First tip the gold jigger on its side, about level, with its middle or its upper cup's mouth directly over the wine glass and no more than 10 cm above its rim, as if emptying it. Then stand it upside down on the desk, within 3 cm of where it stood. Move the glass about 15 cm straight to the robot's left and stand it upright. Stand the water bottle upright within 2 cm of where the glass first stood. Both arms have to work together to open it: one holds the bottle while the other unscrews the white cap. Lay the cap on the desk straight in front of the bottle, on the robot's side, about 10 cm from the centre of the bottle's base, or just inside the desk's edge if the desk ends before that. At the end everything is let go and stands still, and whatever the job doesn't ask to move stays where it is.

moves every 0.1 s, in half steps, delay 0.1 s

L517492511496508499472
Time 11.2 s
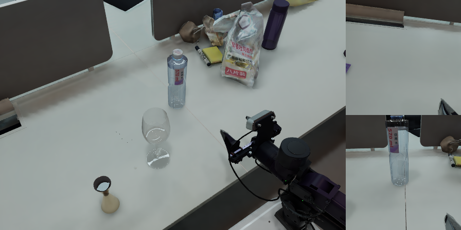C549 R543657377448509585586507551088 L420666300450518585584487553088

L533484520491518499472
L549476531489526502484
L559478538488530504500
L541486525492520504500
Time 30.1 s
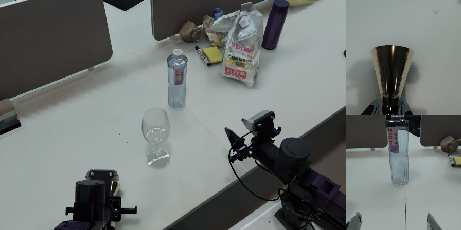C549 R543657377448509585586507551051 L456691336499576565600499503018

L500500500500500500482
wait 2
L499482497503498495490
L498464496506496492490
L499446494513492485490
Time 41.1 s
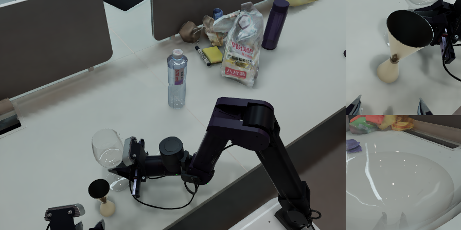C549 R455678353401512506506503600010 L452673315511551585597476502049

R489498495 L496496502507518536500
R489502495 L498496503507518536500
R493502496 L496496502505512525500
R497502498 L496496502504506512500
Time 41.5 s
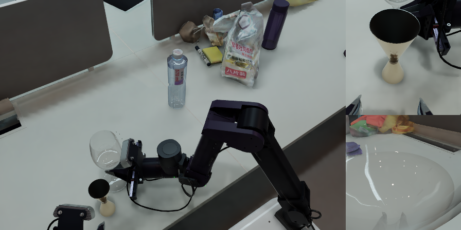C549 R454679352401510506507502600010 L452672316511550586599496489049

L496496502
L498494503
L498496503
L499496502
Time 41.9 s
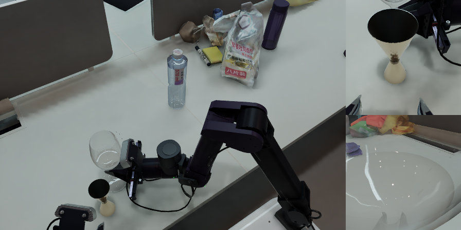C549 R454678352401509506506502600010 L452672316511550586599497489049

L499494502
L501494503
L501496503
hold
hold
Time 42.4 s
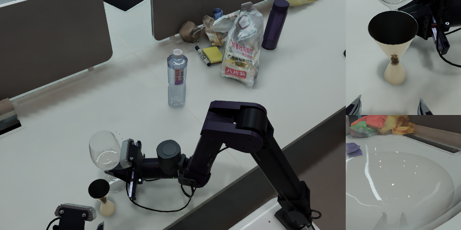C549 R453678352401509506506502600010 L452672316511550586599497489049

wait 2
R500502500498500499540
R500502500498500499540
R500500500500500500540
R501496503501500503525
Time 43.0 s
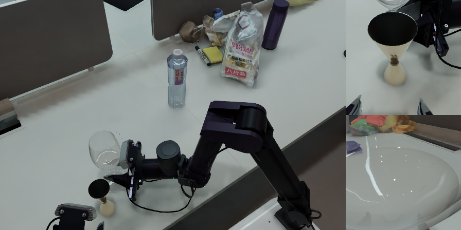C549 R453679352401510506506502600052 L452672316511550586599498489049

R501496503501500503511
R499494502
R500496500
hold
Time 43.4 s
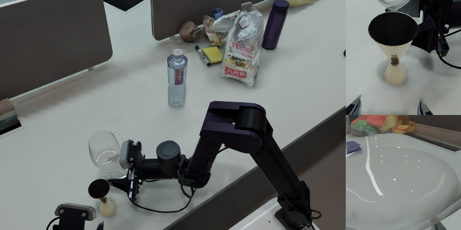C549 R453679352401510506506502600063 L452672316511550586599498489049

hold
R514496500501500496500
R529494500500500490500
R547490503498500484500
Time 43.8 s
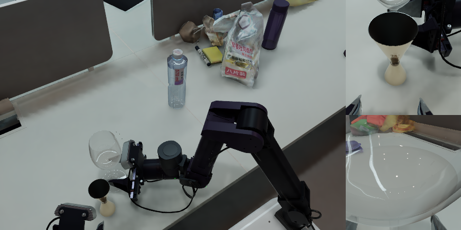C549 R456679352401512506507502600063 L452672316511550586599498489049

R559492506499502480500
R561490520497506476500
R561486532495510475500
R542494526497508483500
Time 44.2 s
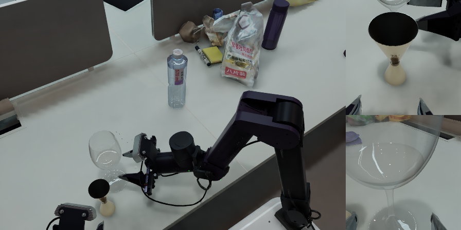C549 R467674356403524510511503599063 L452672316511550586599498489049

R535492531494510484500
R537482542493514481500
R535474545494514484500
R535466555492518480500
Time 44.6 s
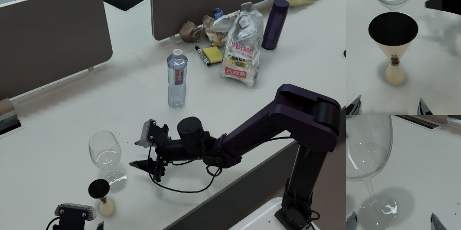C549 R474670363407532517520505598063 L452672316511550586599498489049

R537456566489524478500
R542444574488528475500
R546448575485528473500
R549448574483530472500
